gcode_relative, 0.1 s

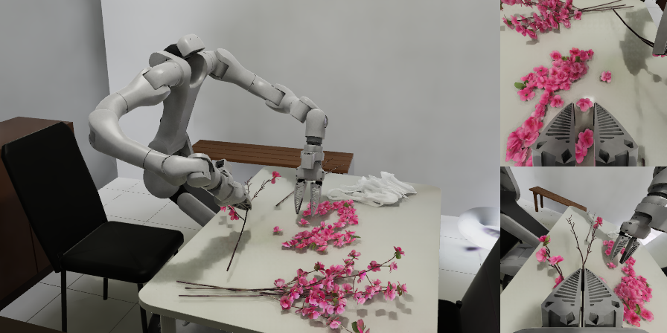R 333 -251 100, 18 74 -64, 93 8 35, 4. L 505 -121 52, 1 -42 -91, -100 -2 0, 46. Camera 874 -1733 823, -32 88 -34, 94 34 0

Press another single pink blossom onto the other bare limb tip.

T1 G91 G1 X0.0 Y0.0 Z0.0 A0.0 B0.0 C0.0 S0.0
T2 G91 G1 X0.5 Y-1.1 Z-3.8 A0.0 B0.0 C0.0 S47.2
